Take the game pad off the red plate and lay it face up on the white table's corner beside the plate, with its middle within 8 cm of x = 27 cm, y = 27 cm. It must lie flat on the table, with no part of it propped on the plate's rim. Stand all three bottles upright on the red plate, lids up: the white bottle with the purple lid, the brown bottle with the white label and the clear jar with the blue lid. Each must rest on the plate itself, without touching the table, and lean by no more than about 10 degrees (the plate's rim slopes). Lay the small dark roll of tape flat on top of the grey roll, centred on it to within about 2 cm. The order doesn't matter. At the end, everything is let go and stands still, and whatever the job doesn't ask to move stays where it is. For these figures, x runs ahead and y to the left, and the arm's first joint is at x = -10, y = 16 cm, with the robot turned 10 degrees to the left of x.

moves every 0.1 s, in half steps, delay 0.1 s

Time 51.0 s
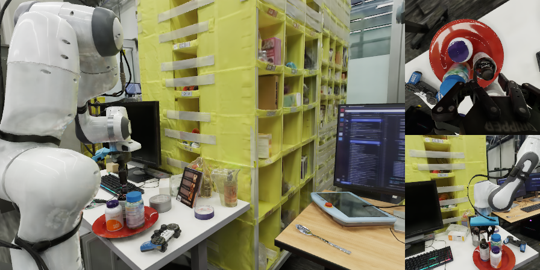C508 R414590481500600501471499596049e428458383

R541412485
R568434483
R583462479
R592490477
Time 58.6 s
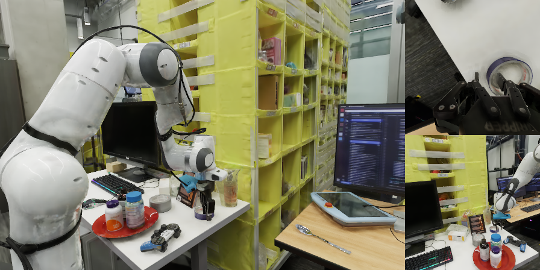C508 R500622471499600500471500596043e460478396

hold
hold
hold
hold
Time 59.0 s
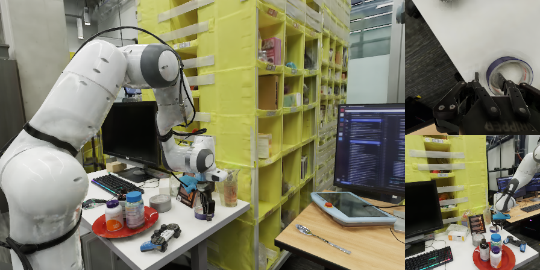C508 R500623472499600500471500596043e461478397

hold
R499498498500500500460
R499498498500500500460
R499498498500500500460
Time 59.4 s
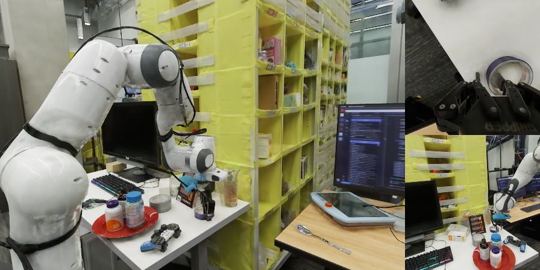C508 R500623472499600500472500596034e461478397

R499498498500500500471
R499498498500500500481
R499498498500500500490
R499498498500500500492
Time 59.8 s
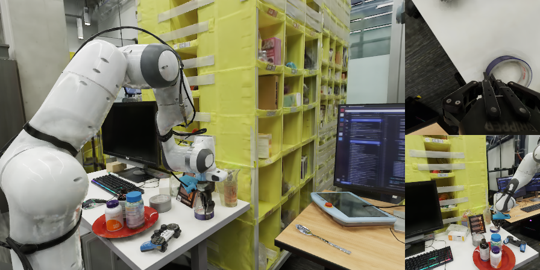C508 R500623472499600500472500596008e461478396

R499498498500500500492
R499498498500500500492
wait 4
R499476498
R497454497
R485418494
R470390487
R439400479
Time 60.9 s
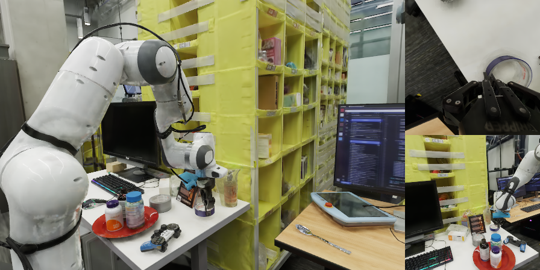C508 R501617473501600501471499596008e459475395

R414420473
R396444469497502505492
R416468474497502505492
R416480490497502505492
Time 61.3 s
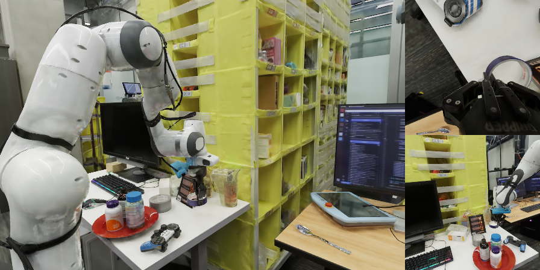C508 R492606471502600501471500596008e451467389

R416486509499502506492
R408490523499502506492
R423492521499502506492
R425492529499502506492
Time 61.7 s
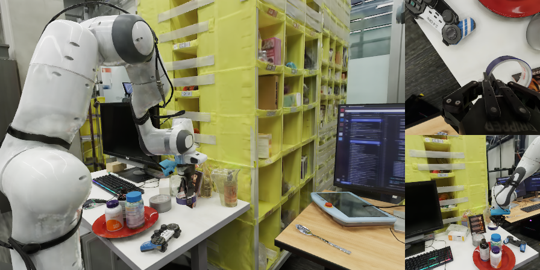C508 R478604473502600501470500595008e446465388

R426490536
R419490546
R433490539
R433490548
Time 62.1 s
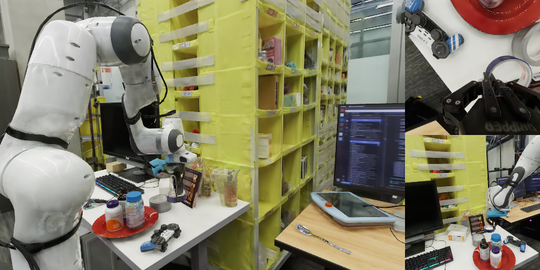C508 R468604478501600501470499596008e443465389

R434494552497502503492
R428496559495502503492
R440500552495502505492
R447514549495502505492
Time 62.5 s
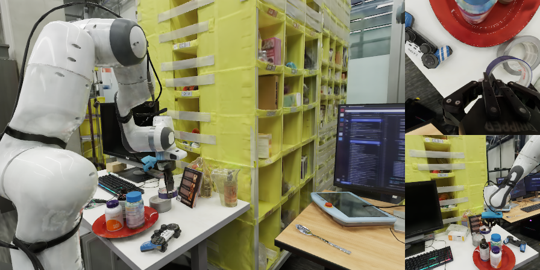C508 R459602483501600502471498596008e441465391

R456524545495502503492
R463530543495502503492
R466530539
R473528535
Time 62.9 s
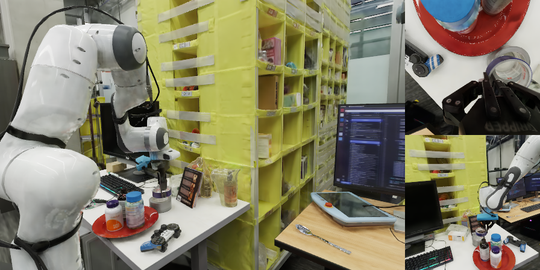C508 R452603488500600502472498596008e439467395

R478522532
R488518526
R493518519
R498522516
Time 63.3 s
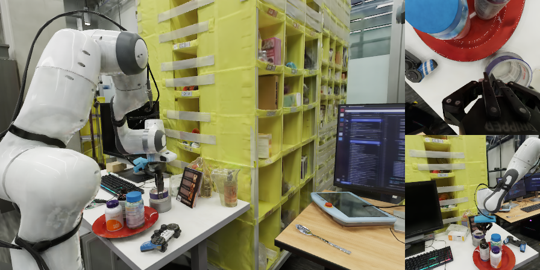C508 R449606491500600501472499596008e439469397

R501524513
R501524513
R503522515
R502520517
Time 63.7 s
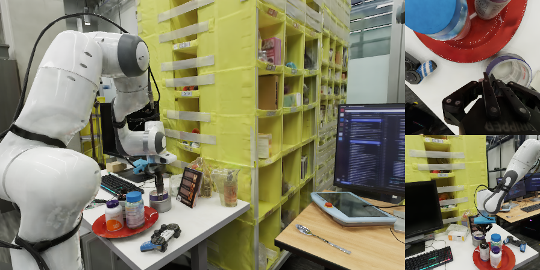C508 R449608490500600500472500596008e440470399

R502516517
R500514516
R500512516
R500510516
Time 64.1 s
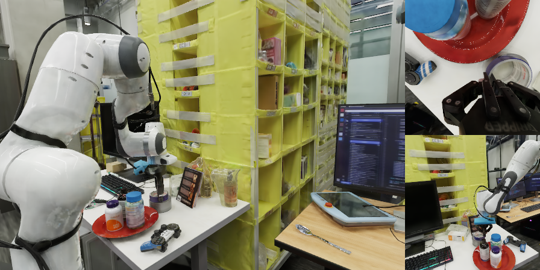C508 R449609490500600500472500596008e440471399

R500510516
R502508517
R500508516
R501508513
R501504506
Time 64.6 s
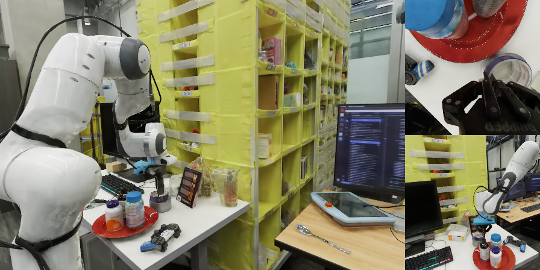C508 R449610492500600500472500596008e440471401

hold
hold
R499498496
R499498496
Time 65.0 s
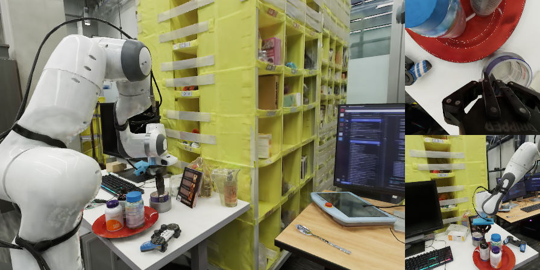C508 R449610493500600500472500596008e440472401

R499498496
R499498496
R499498496
R499498496
R499498496
R499498496
R499494496500498500540
R499490496500500500540
R499482496500500500540
R501474496500500500540
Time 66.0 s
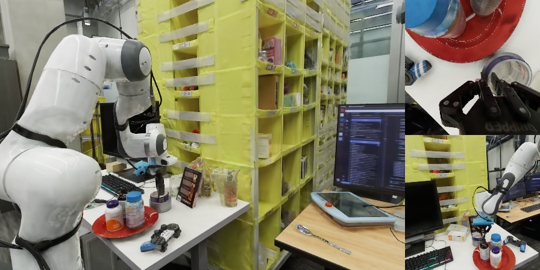C508 R449610493500600500472500596024e440472401

R499458496500500500540
R499444494498500501540
R498422493498498501540
R495404495500498502530
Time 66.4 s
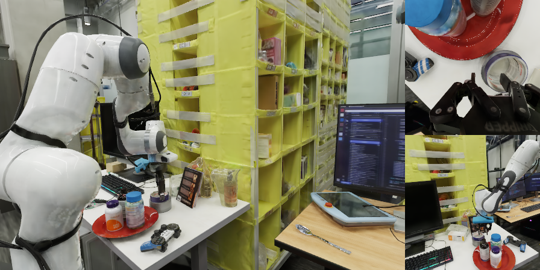C508 R450606493501600500472500596061e439470399

R493388496501500504521
R491378494501498506511
R494408492501498506500
R494442492501496506500
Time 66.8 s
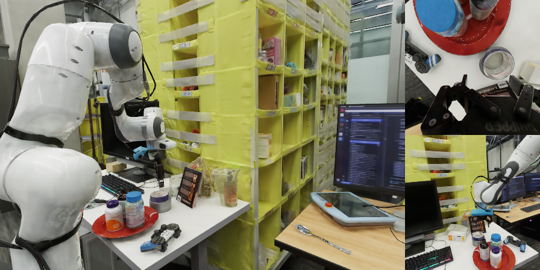C508 R450591494502600500473501596087e437465393

R494476492499496506500
R494498492498496508500
R494504492498496508500
R495504495500496508500
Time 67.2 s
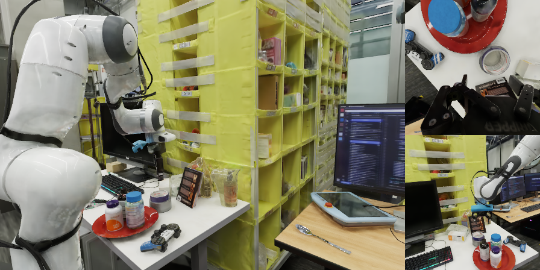C508 R449586493502600500473501596087e435463390

R497502497501496506500
hold
hold
hold
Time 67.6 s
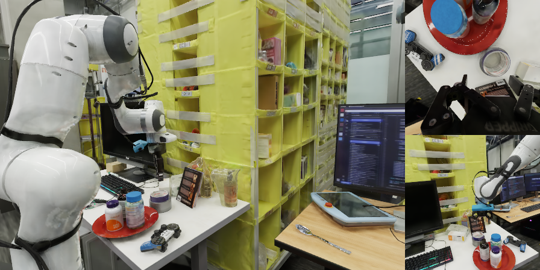C508 R449586493500600500471500596087e436463390

hold
hold
hold
hold
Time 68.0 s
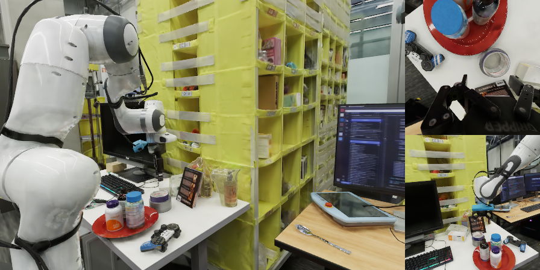C508 R449586493499600500471500596087e436463389

hold
hold
hold
hold
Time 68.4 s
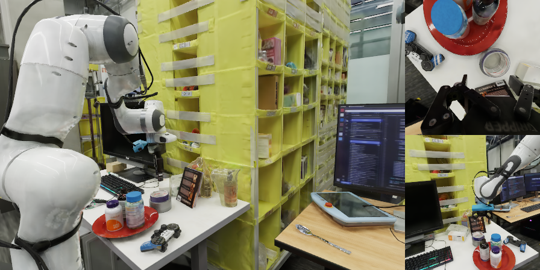C508 R449586493499600500471500596087e436463389

hold
hold
hold
hold
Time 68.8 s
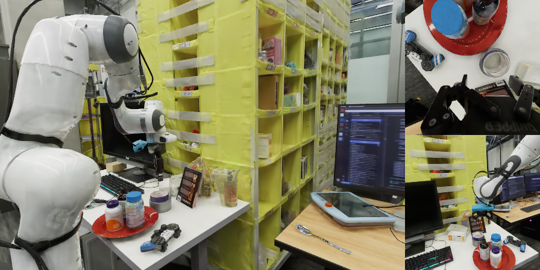C508 R449586493499600500471500596087e436463389

hold
hold
hold
hold
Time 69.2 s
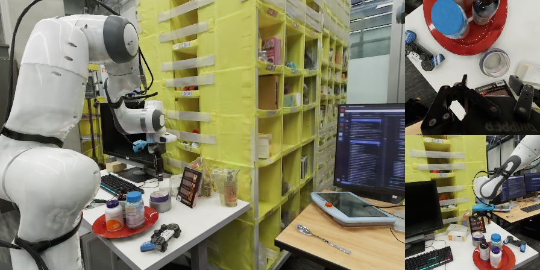C508 R449586493499600500471500596087e436463389

done
